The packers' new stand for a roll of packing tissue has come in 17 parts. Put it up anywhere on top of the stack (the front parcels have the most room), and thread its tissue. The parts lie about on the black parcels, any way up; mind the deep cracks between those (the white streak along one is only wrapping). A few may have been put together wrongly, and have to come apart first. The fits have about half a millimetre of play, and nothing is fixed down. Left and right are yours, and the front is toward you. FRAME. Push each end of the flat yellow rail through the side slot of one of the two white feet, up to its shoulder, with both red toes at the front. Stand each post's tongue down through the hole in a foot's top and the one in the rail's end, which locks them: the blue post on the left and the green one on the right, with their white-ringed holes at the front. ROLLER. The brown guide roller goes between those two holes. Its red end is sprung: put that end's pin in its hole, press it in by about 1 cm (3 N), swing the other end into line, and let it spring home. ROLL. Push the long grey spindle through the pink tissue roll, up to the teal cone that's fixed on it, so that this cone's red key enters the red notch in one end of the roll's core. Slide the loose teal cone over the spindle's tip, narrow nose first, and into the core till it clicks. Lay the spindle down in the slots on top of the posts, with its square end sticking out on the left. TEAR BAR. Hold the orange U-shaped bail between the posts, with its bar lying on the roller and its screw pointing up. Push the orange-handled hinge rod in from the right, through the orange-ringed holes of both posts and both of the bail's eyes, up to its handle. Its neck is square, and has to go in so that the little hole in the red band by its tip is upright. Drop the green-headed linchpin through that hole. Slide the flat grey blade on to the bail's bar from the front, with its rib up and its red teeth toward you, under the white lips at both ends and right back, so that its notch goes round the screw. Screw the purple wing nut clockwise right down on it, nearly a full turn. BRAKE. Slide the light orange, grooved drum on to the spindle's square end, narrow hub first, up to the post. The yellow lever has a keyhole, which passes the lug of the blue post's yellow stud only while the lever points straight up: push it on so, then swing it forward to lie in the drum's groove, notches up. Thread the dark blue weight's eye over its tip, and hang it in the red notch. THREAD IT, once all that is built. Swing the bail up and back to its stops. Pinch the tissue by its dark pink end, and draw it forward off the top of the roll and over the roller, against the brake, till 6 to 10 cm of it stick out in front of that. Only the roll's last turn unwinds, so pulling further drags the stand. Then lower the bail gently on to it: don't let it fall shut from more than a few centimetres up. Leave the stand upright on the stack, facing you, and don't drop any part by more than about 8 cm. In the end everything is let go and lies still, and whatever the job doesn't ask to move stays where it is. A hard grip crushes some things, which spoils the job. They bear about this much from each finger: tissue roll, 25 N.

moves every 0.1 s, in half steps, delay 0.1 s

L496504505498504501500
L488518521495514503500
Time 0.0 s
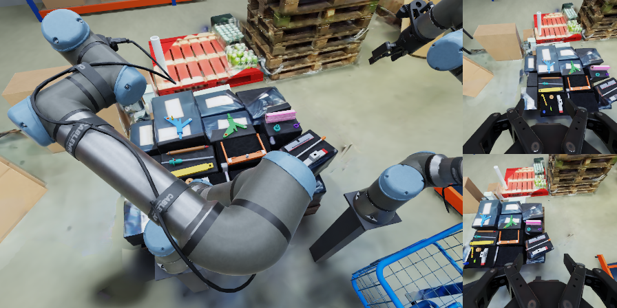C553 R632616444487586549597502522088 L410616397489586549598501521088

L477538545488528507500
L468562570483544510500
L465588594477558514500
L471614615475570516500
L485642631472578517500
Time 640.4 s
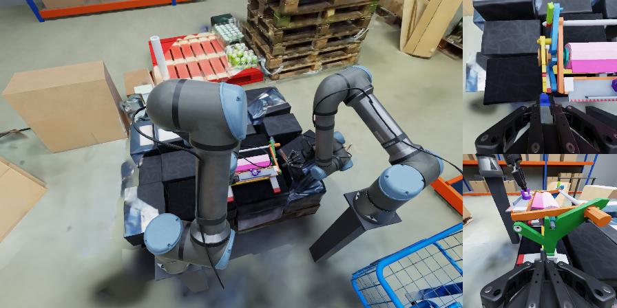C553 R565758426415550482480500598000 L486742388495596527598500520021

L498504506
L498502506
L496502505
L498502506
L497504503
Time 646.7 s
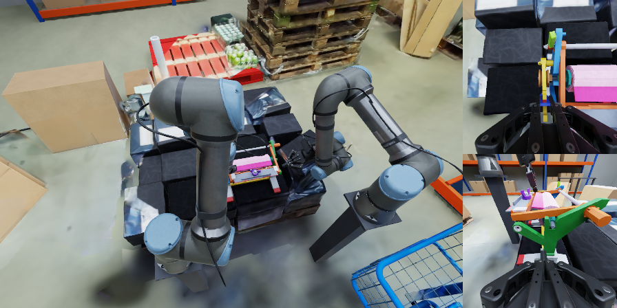C553 R565758426415550482480500598000 L483742402492596526598502521021

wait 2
L499502502499500502490
L499504502
hold
L500504500499498502490
L500504500
hold
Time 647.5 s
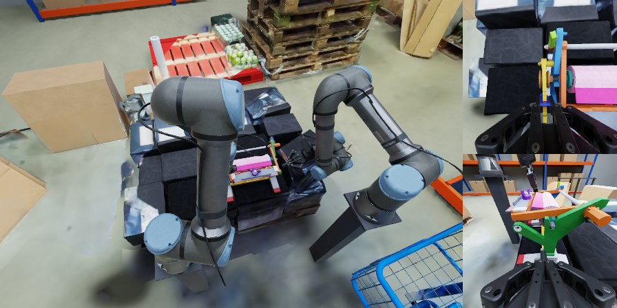C553 R565758426415550482480500598000 L483743402491596526597503522021

hold
hold
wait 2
L500500500499500502514
L500500500499500502508
L500500500500500500508
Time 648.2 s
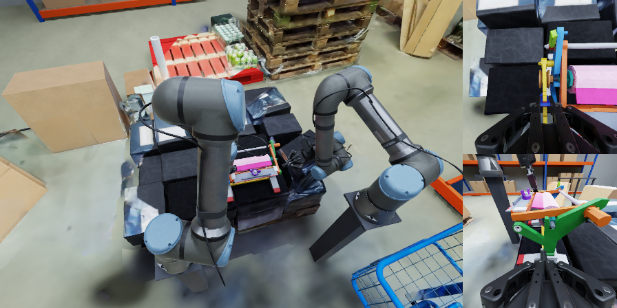C553 R565758426415550482480500598000 L483743402490596526597504522024

hold
hold
hold
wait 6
L501488498
L501476496
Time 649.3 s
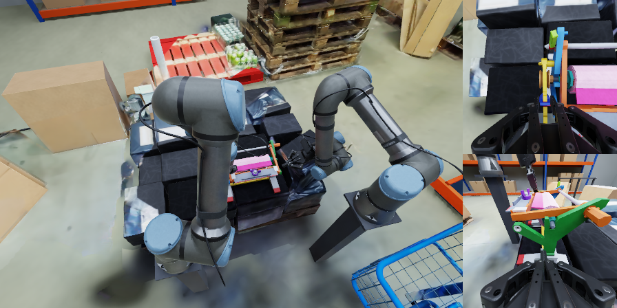C553 R565758426415550482480500598000 L483743402490596526597504522029

L501480496
L502480494
L502478492
L503468488
L503474490
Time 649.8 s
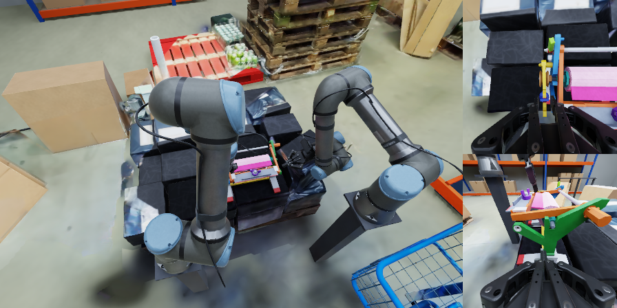C553 R565758426415550482480500598000 L483737401490596526597504522029

L503474490
L503474490
L503470490
L502474492
L502486494
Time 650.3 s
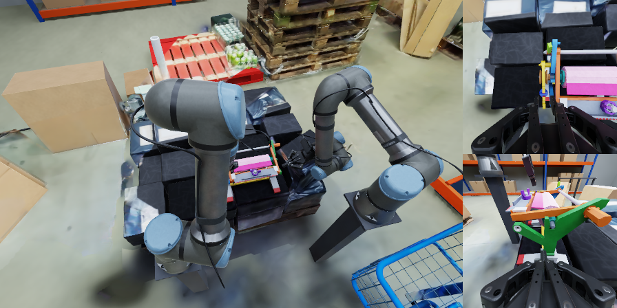C553 R565758426415550482480500598000 L484731399490596526597504522029

L501496498
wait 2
L502500501501504502500
L510502501503516511500
L520502502509534521500
L532500505512550532500
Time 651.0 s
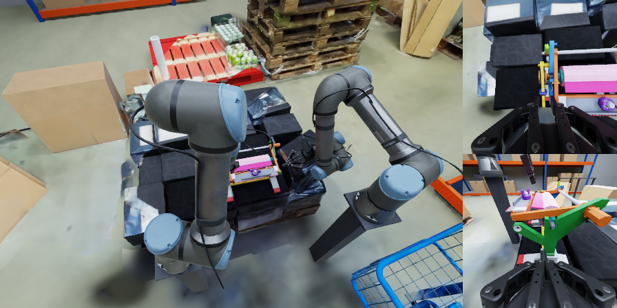C553 R565758426415550482480500598000 L485730399488595528598508516029

L544496506516564540500
L559490506519572549500
L570482501522578554500
L581472494525578559500
L590464484524578561500
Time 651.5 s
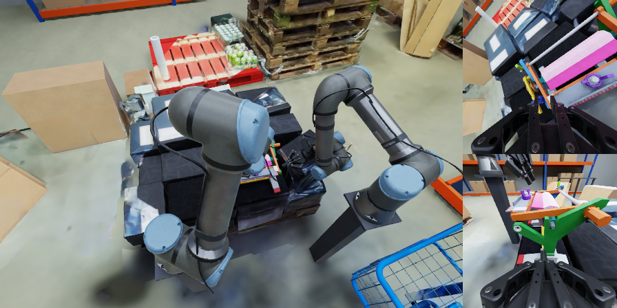C553 R565758426415550482480500598000 L497727400476583551585543469029

L595458475526572562500
L593454464527566560500
L587454456526556553500
L578456452524548546500
L565462454522538540500
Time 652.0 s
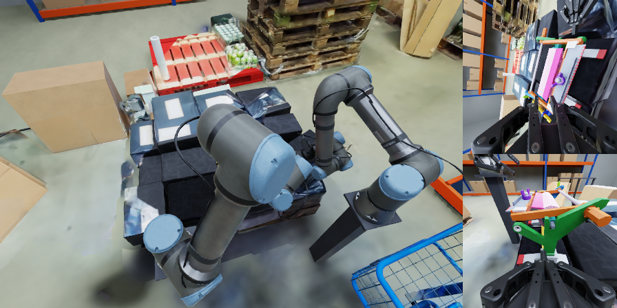C553 R565758426415550482480500598000 L518717393478558579532580450029

L547470459516528530500
L529482473509516519500
L512492487504506507500
L503500497
hold
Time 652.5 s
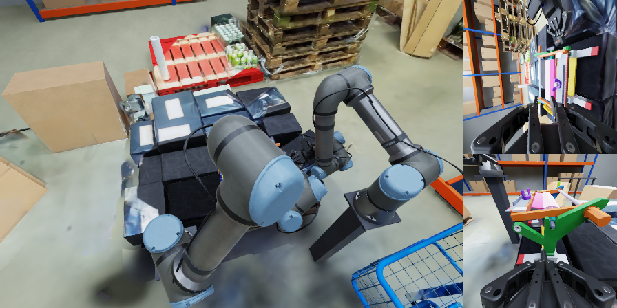C553 R565758426415550482480500598000 L526712386483546587509589455029

hold
hold
hold
R500498500498502499525 L501512502
R500496500494504498525 L503524505
R500496500492506500524 L502532507
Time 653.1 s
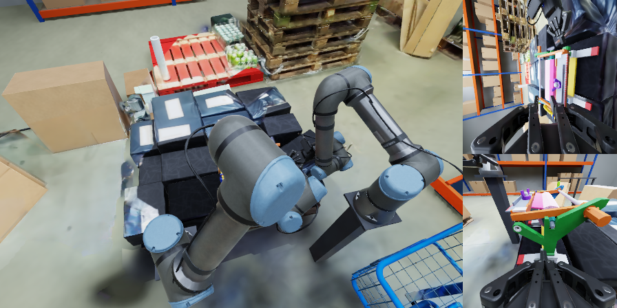C553 R565758426415550482480501598007 L526713386483546587510589455029

R499496498490506499511 L502532507
R499496498490506499500 L502532507
R501496498490506497500 L503532505
R500496500492506498500 L504532507
R500496500492504498500 L504530507
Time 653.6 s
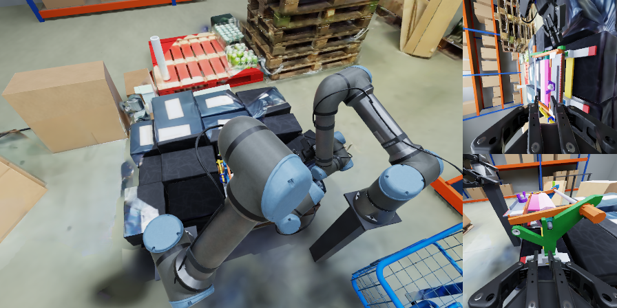C553 R565757425415550483485508599025 L526721387483546587509589455029

R499490498482510497500 L503520505
R499482496472516496500 L501508502
R500476494464522494500
R500472494464522494500
R500470494464522494500
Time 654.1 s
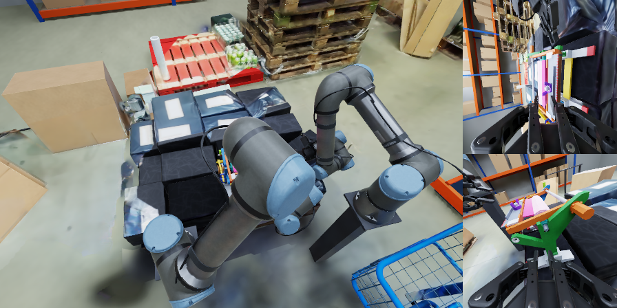C553 R565754425415550483497527596025 L527724388483546587509589455029

R500468494466522494500
R500468494466522494500
R500466494466522494500
R499478496478514498500
R497478495478514498500
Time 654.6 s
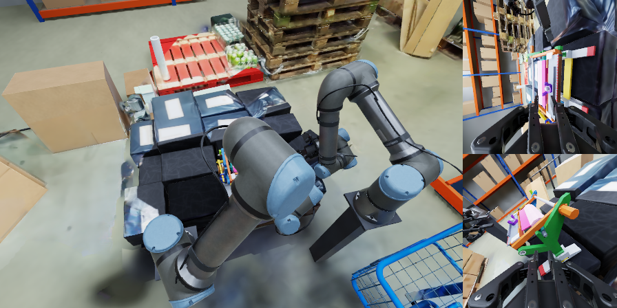C553 R566747424414549485514551585025 L527724388483546587510589455029

R498478493476514497500
R498480493478514496500
R497480495480512496500
R497480497480514496500
R497478495476514495500
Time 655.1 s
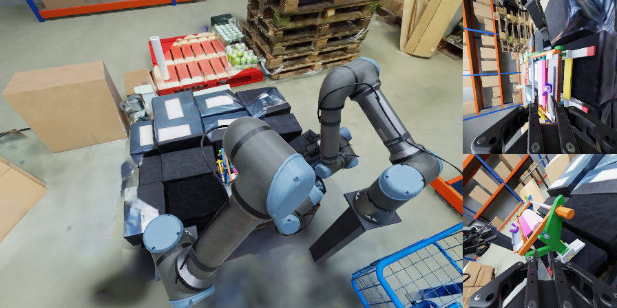C553 R565743422414549486524564573025 L527724388483546587509589455029

R497482495478514496500
R495484495480512496500
R495484496480514496500
R497488497486510498500
R497488497486510498500
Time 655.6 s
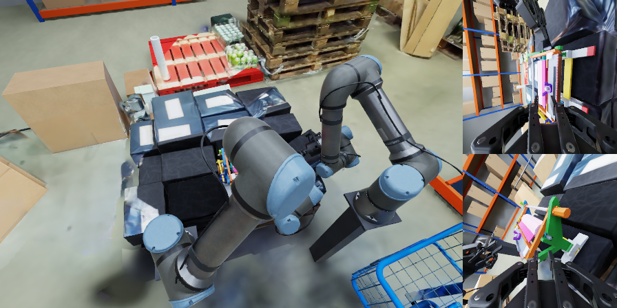C553 R564739422414549487534574558025 L527724388483546587509589455029

R495490496484508498500
R493490494482510497500
R495492496484510498500
R497494497490508499500
R497496497490506497500
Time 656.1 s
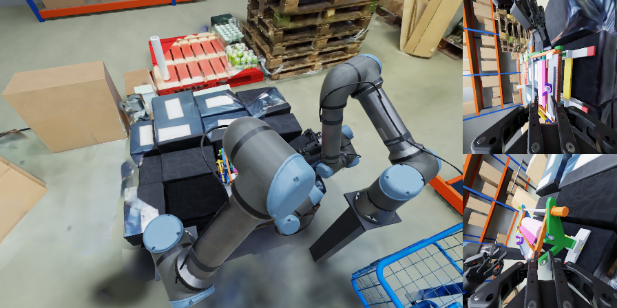C553 R563737421414549488539580546025 L527724388483546587509589455029

R495496496488506497500
R495496496487508496500
R495496496488508499500
R495496496490506499500
R497496497490506499500
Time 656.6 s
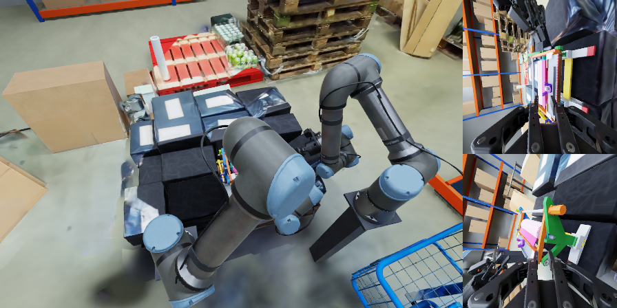C553 R562736421414550488543583537025 L527724388483546587509589455029

R499498498492504498500
R496498499494504498500
R494498498494504498500
R494500498490506499500
R494500498490506499500
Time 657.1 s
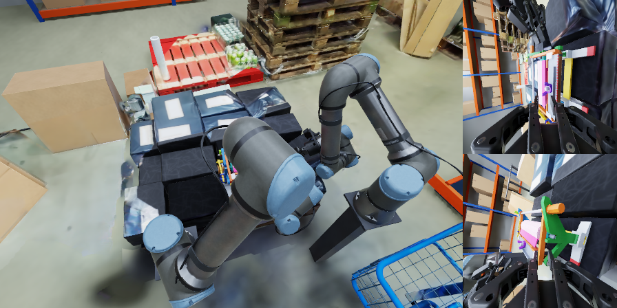C553 R562735420414550489545584530025 L527724388483546587509589455029

R494500498490506499500
R492500498492506498500
R494500498490506497500
R497502497492504498500
R499500498
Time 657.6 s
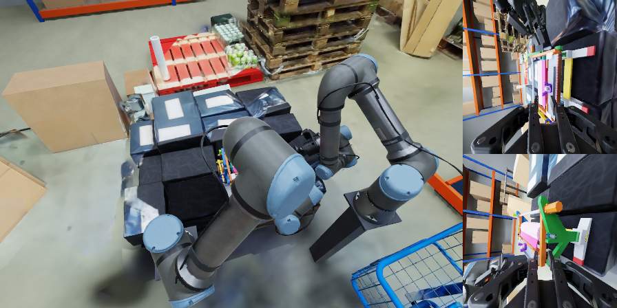C553 R560735420414550489547585522025 L527724388483546587509589455029

hold
hold
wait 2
R492504498
R486508498
R482512499
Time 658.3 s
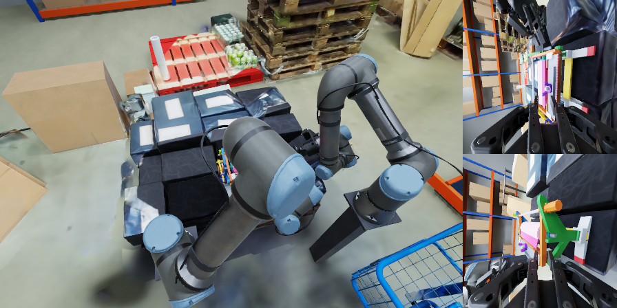C553 R559736420414550489547586520025 L527724388483546587509589455029

R484510499
R485510500
R485510500
R488510499
R488508499
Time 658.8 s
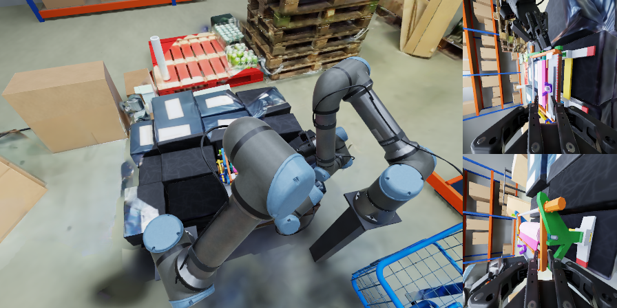C553 R556738419414550489547586520025 L527724388483546587509589455029

R490508499
R490508499
R494506500
R494506500
R494506500
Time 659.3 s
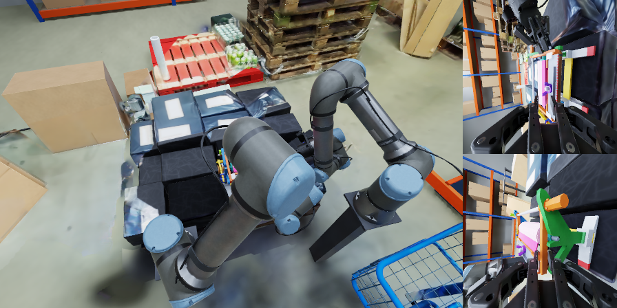C553 R554739419414550489547586520025 L527724388483546587509589455029

R494506500
R494504500
R494504500
R494504498
R496504501
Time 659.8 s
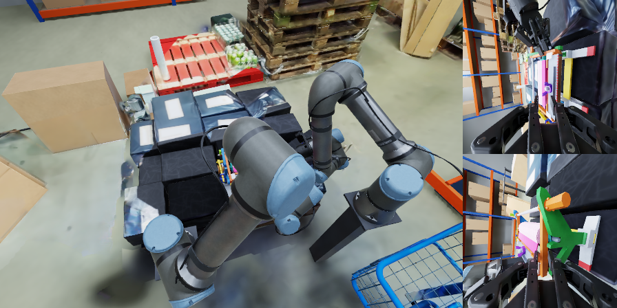C553 R553740419414550489547586520025 L527724388483546587509589455029

R496504501
R496506501
R494506498
R494504498
R494504500
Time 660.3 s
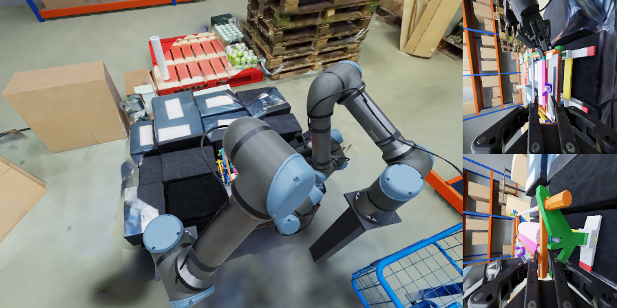C553 R551740419414550489547586520025 L527724388483546587509589455029

R496504501
R496506501
R498504499
hold
hold
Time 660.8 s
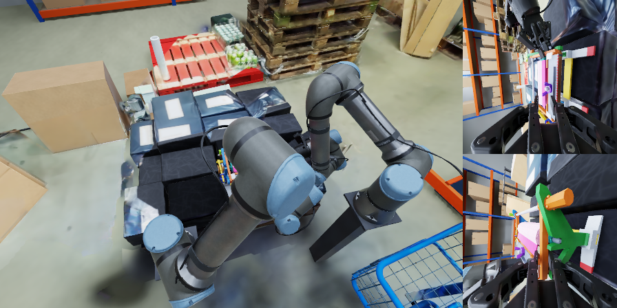C553 R551741418414550489547586520025 L527724388483546587509589455029

hold
R500488500489504503495
R500476500476508504495
R500470500472508504495
R498468501472508502500
R497466503472510502500
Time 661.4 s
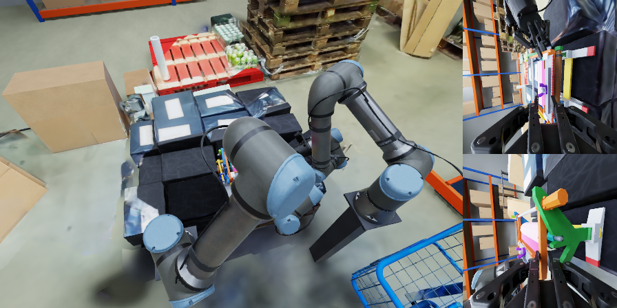C553 R551738418413547486547588507020 L527724388483546587509589455029

R497468503475510501500
R498468506475510501500
R498468508473512501500
R500468508473512501500
R497470510473512501500
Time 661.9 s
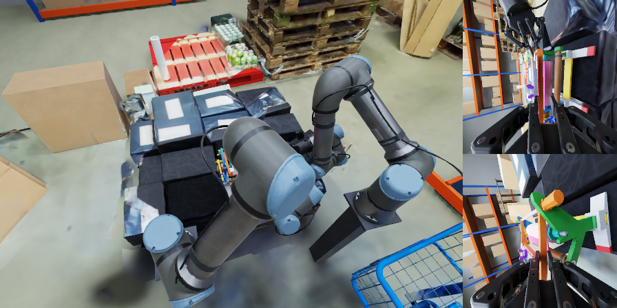C553 R550731419411543484546587483020 L527724388483546587509589455029

R499468512473512501500
R497472512473512499500
R498472514474512497500
R496472515472512496500
R498472516476512497500
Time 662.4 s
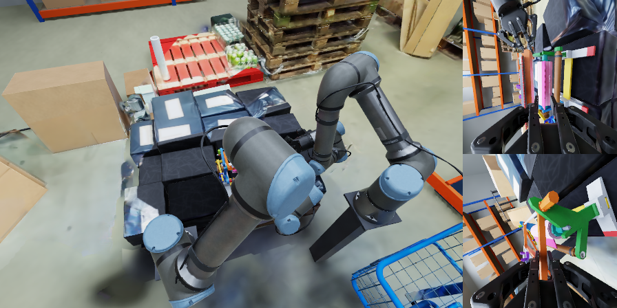C553 R550725421411541483545580461020 L527724388483546587509589455029

R495474517474512497500
R496474520472512496500
R496476520474512495500
R496478520476512495500
R496478522475512493500
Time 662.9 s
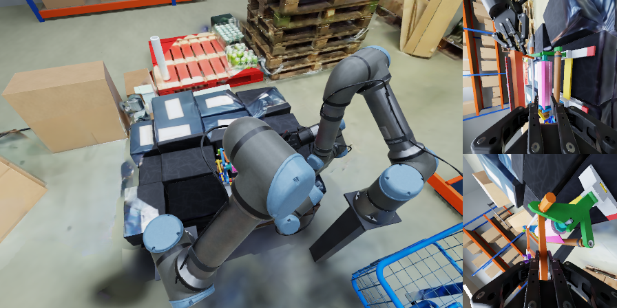C553 R549720425410541483543568441020 L527724388483546587509589455029

R496480520474512495500
R496478522475510493500
R493482523473512492500
R493480523476510491500
R495484524476512491500
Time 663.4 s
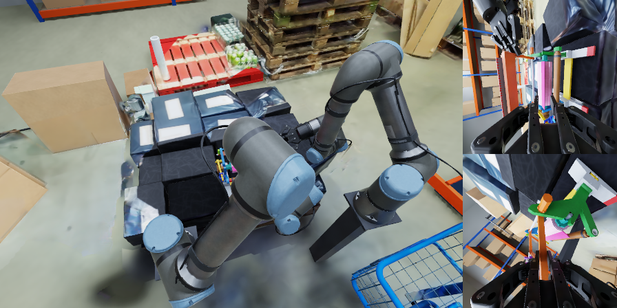C553 R548716430411543482540551424020 L527724388483546587509589455029

R496484528474512488500
R497486526476512491500
R495488526476510489500
R494490527474510488500
R494488527476510489500
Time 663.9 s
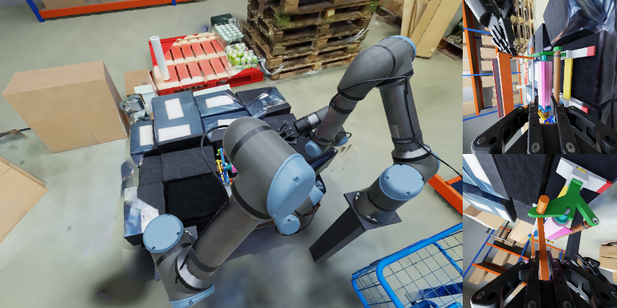C553 R547714435414547481537532412020 L527724388483546587509589455029

R496490528476510489500
R496492528475510487500
R495494526477508487500
R495494524477508487500
R495496526477506487500
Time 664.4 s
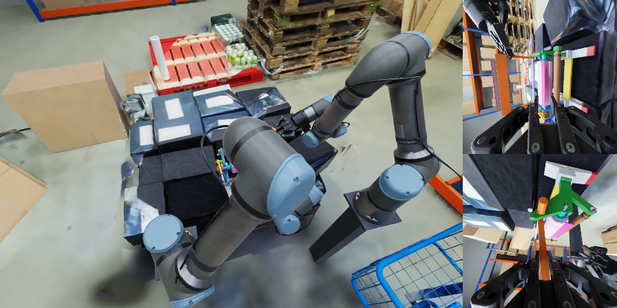C553 R546712441417551477532510406020 L527724388483546587509589455029

R496496528477508487500
R495498524480506488500
R496498520480506488500
R496498522482504489500
R498498520482504489500
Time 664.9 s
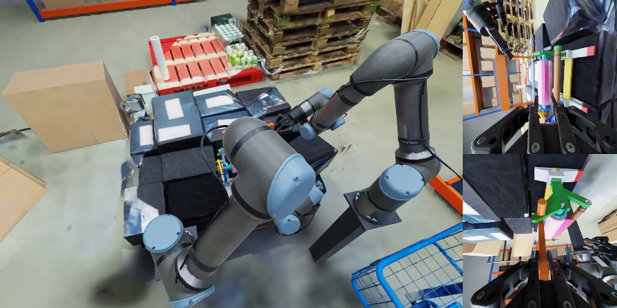C553 R545712446421555472527490404020 L527724388483546587509589455029

R497500518486504492500
R498500514486504492500
R498500514488504492500
R499502512488502492500
R499500512491502493500
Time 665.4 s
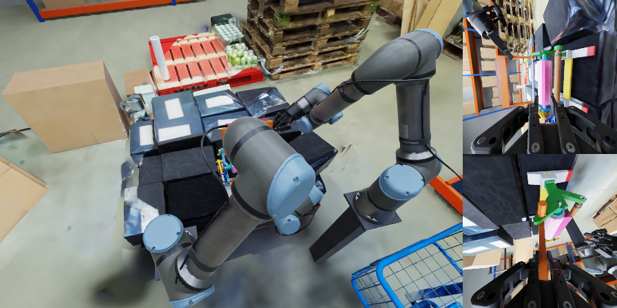C553 R545713449425557467524477406020 L527724388483546587509589455029

R499500510491502495500
R500500508493502496500
R499498510493502496500
R498500508493500496500
R498500508493500496500
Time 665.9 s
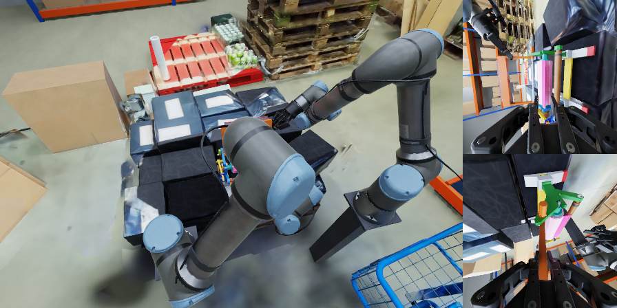C553 R544713451427558464521470407020 L527724388483546587509589455029

R498500506
R501502504495502496500
R501502504495502496500
R500502506493502496500
R498502506
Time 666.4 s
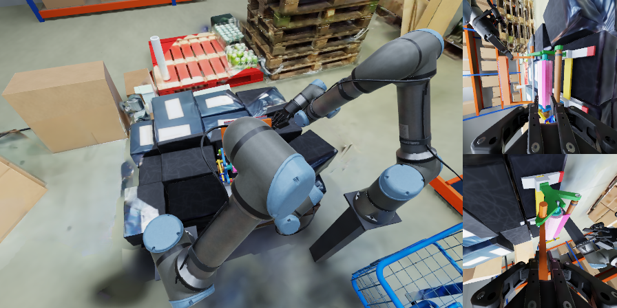C553 R544714452428558462520465408020 L527724388483546587509589455029

R498502506497500497500
R499500504497500497500
R500500506495500496500
R498500506495500496500
R498500506495500496500
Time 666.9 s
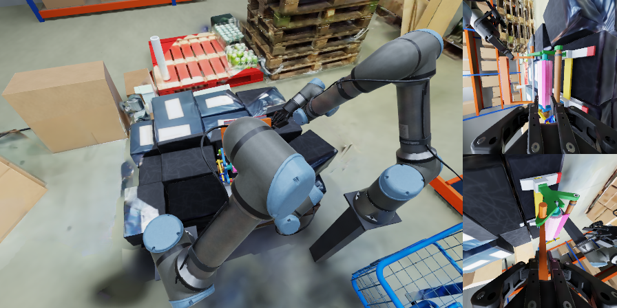C553 R544714453430559460519461410020 L527724388483546587509589455029

hold
hold
hold
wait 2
L497506510
L496512522
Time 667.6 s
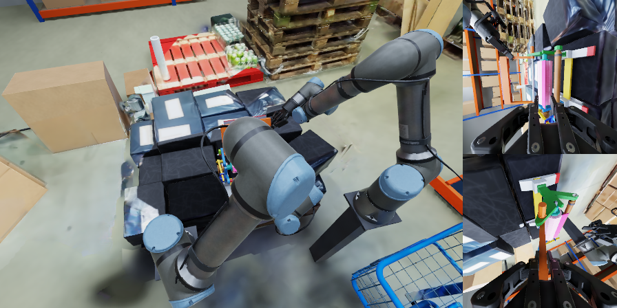C553 R544714454430559459518460410020 L527724388483546587510589455029

L495514524
L495514524
L493514523
L493514525
L495514524
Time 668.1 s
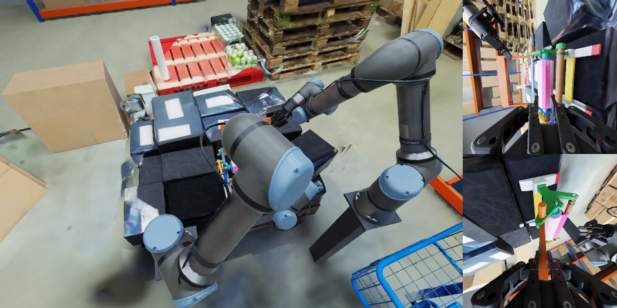C553 R544714454430559459518459410020 L526727394483546587510589455029

L495516526
L495514524
L493514523
L495514524
L493514523
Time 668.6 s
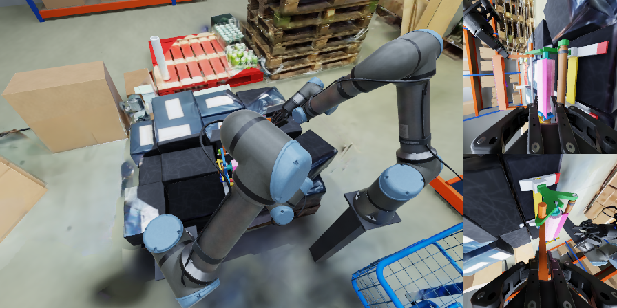C553 R544714454430559459518459410020 L525730399483546587510589455029

L495514526
L495514526
L495516524
L496512522
L496512522
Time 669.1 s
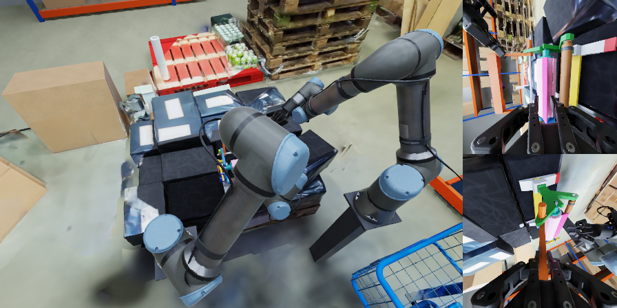C553 R544714454430559459518459410020 L523733405482546587509589455029

L496510522
L497510518
L498508516
L498508514
L499506510
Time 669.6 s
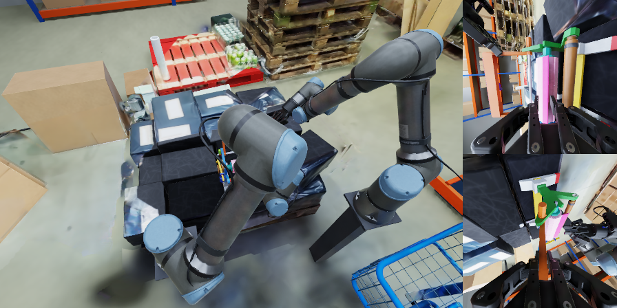C553 R544714454430559459518459410020 L522735409482546587509589455029

L499506510
L499506510
L499506512
L500504506
L500504506
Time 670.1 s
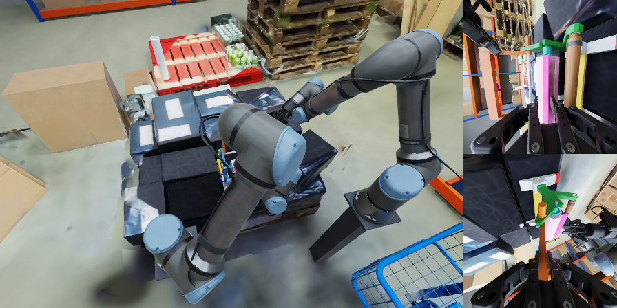C553 R544714454430559459518459410020 L522736411482546587509589455029

L500504506
L500504508
L500504508
L500504506
L500504506
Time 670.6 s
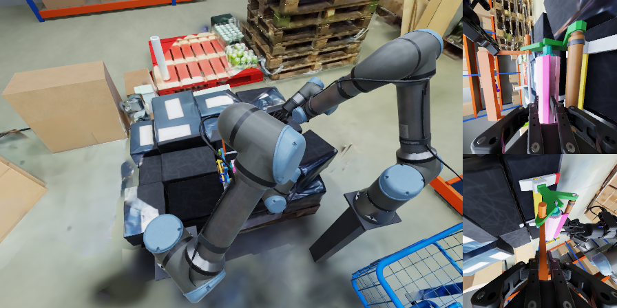C553 R544714454430559459518459410020 L522737413482546587509589455029

L499504504
L498504506
L498502506
L498504506
L501502504
